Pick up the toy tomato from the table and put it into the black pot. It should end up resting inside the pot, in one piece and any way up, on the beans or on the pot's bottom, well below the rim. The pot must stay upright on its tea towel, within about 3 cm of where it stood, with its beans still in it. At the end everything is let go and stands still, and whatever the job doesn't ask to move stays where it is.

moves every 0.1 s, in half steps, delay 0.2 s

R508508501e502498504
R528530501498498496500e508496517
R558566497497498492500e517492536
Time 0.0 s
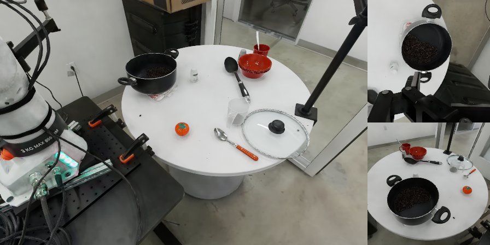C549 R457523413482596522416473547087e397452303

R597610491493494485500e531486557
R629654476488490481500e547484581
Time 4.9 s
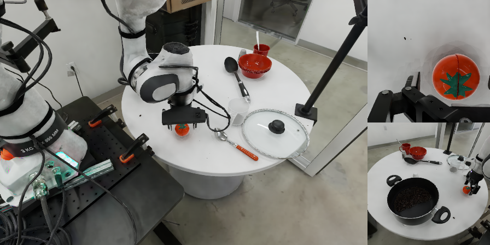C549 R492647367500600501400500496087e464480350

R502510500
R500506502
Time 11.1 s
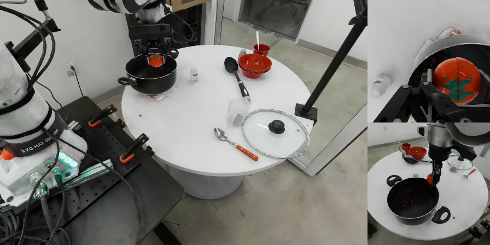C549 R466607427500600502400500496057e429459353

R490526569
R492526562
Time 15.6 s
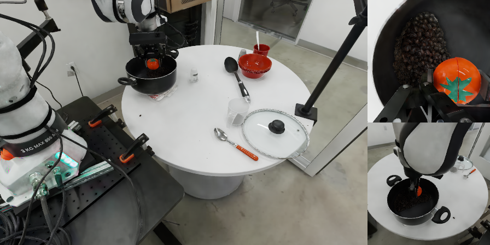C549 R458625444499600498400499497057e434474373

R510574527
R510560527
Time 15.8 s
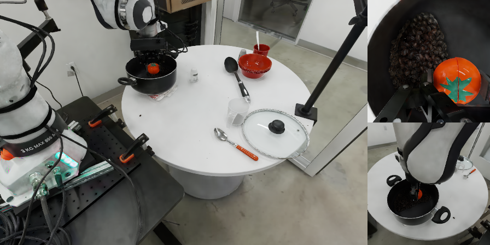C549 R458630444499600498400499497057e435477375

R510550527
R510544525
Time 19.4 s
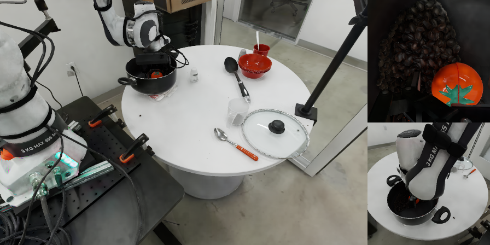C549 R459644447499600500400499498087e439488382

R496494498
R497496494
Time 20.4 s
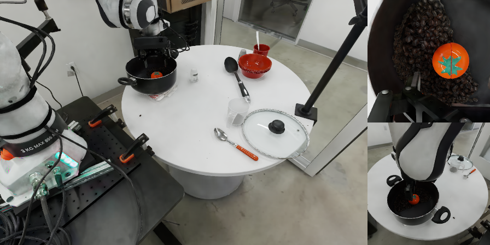C549 R460625450499600500400499497087e436476374

R492432481
R492480483
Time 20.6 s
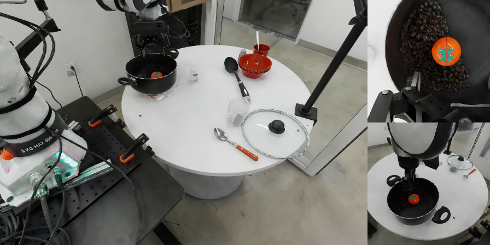C549 R460608449499600500400499497087e432468366

R491508489
R494514495
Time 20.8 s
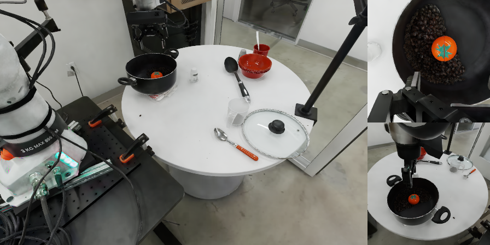C549 R460604448500600500400500496087e430465363

R496510500
R499508506
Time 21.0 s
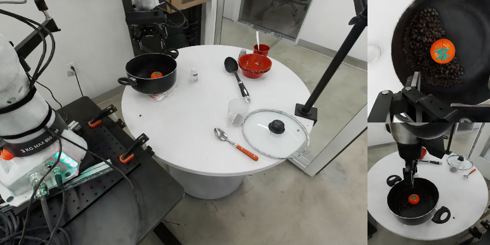C549 R459605447499600499400499497087e430465362

R501506508
R501506508
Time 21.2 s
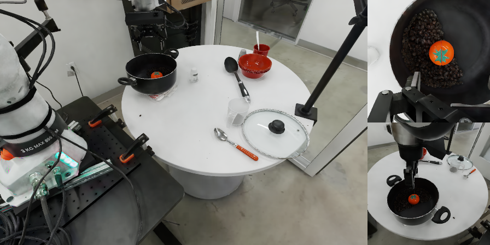C549 R459605446499600499400499497087e430465362

R501504508
R503502508
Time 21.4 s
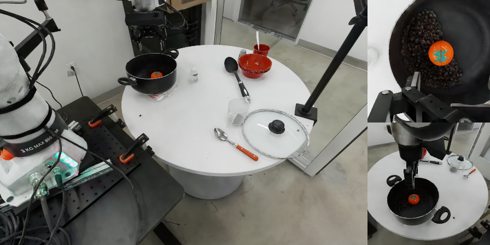C549 R459606446498600499400498497087e430465363

R503502506
R501500506
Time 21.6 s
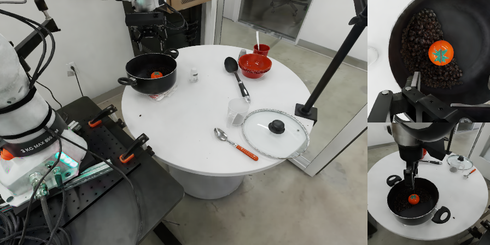C549 R459606447498600499400498497087e430465363

R502500504
R502498504
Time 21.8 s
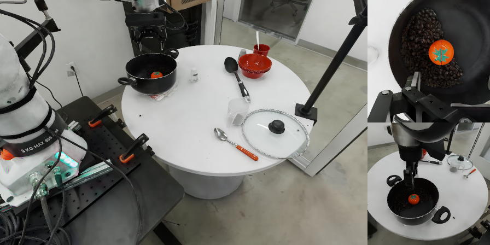C549 R459606447498600500400498497087e430465363

hold
hold
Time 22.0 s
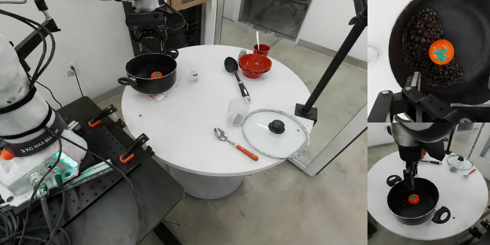C549 R459606447499600500400499497087e430465363

hold
hold
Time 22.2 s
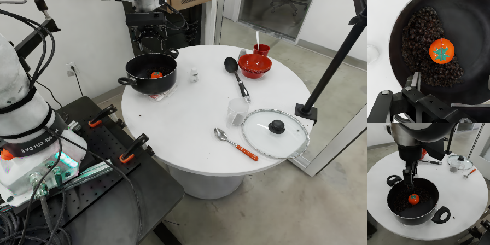C549 R459606447499600500400499497087e430465363

hold
hold
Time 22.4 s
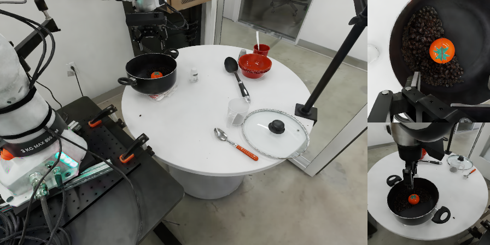C549 R459606448499600500400499497087e431465363

hold
hold
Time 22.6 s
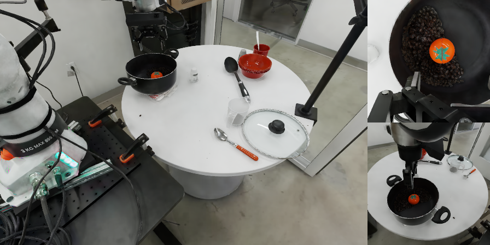C549 R459606448499600500400499497087e431465363

hold
hold
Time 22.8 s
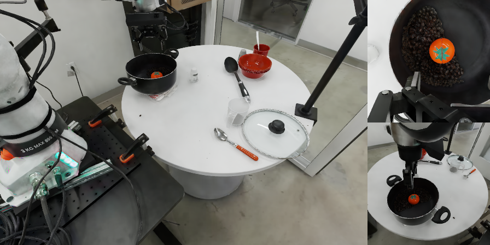C549 R459606448499600500400499497087e431465363

hold
hold
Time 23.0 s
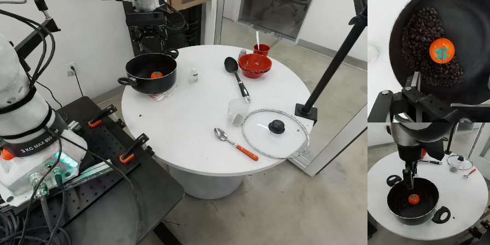C549 R459606448499600500400499497087e431465363

hold
hold
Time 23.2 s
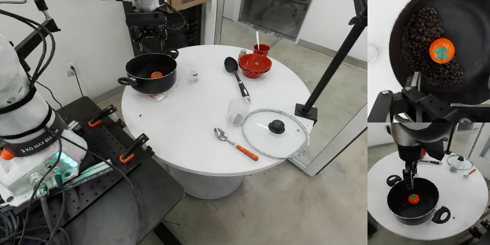C549 R459606448499600500400499497087e431465363

hold
hold
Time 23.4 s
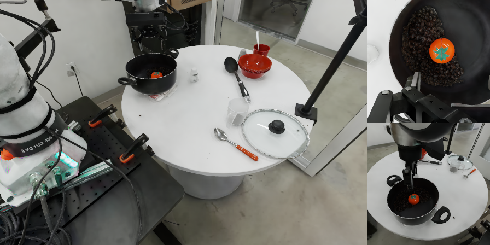C549 R459606448499600500400499497087e431465363

done
